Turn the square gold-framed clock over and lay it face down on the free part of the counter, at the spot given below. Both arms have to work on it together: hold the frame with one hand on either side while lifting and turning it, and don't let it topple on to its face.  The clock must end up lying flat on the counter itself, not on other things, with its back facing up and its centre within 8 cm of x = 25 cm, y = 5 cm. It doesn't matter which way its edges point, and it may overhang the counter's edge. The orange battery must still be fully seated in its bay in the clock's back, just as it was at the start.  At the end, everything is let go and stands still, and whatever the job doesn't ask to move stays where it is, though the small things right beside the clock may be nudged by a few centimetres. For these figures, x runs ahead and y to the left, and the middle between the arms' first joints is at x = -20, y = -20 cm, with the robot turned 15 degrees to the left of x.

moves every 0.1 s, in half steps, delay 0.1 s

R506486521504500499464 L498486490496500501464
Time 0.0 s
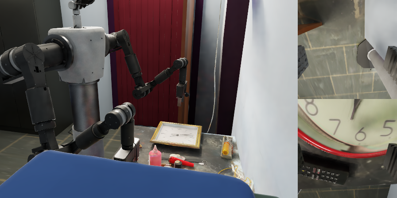C520 R480656434496600502468500405080e417634447 L555654631499600500467500406080e495634655

R516470545508498497464 L492476484495500504464
R526454565507498495480 L492460471492498503480
R531444580507498495495 L492450465492498503495
R534440588509496495500 L492446460492500503500
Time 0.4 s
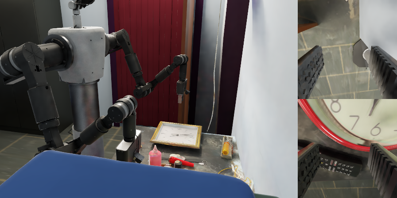C520 R483648445497600507467505406046e423632451 L554646625497600494468493405047e498631649

R534438588509496495500e550476533 L492444460492500503500
R533438586507496495500e550472531 L492444460492500503500
R531438585507496495500 L492446460494500502500
R527446575509496495500 L494454466494500502500
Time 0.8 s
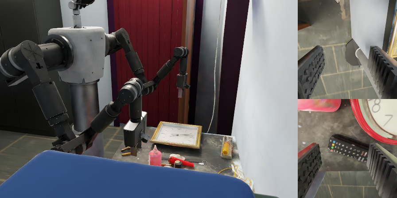C520 R489636463498599513467512406045e433628459 L552633616495599488469487406046e502626640

R526454565509496495500 L494460470492500503500
R520474548507498495500 L494482479493500505500
R517490534507498495500e506496506 L495502485493500505500
R515496529509498495500e502498499 L494510489493498505500
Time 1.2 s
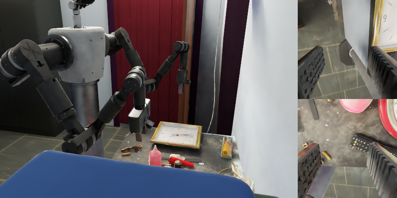C520 R493630474502598519468518407045e438625466 L552627611494598481469480407046e503622635

R509496518505496496500 L494510494e499508515
R509500520506498498500 L494512496497500503500e499510522
R516502526508498497500 L497518497494500502500
R515502529508498497500 L495518493493498505500
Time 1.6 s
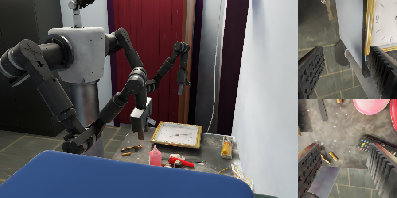C520 R495630477503597523469523408045e438625466 L551629608493596475470474408046e503623635

R509500520505498496500e499500496 L493514498
R511502519505498496500e497502492 L495514498497500503500
R514506521506498498500 L496518495494500502500e493514522
R514506527508496497500 L494520494493500505500e494516524
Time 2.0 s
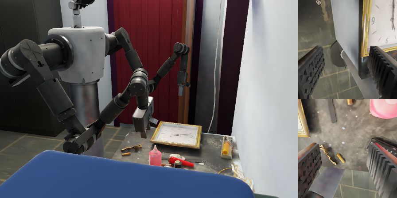C520 R498631481505596527469528409045e438625468 L551630605491594468471467410046e501624636

R511502519505498496500 L494518502
R511504519506498498500 L496518499497498503500
R515506524508498497500 L497520497495498504500
R516506526507498495500 L494522496495500504500
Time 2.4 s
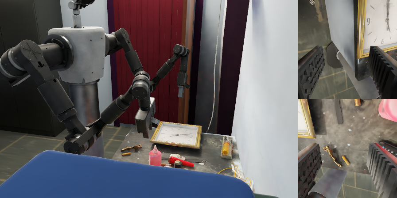C520 R500632485506595531470532410045e438626470 L551632604491593465473463411046e500626638

R509504520505498496500e497502497 L495516498
R509504520506498498500e496502495 L495516498497500503500e497510520
R515508518506498498500 L496520495495500504500e494512524
R517508524508498497500 L496524501497500503500
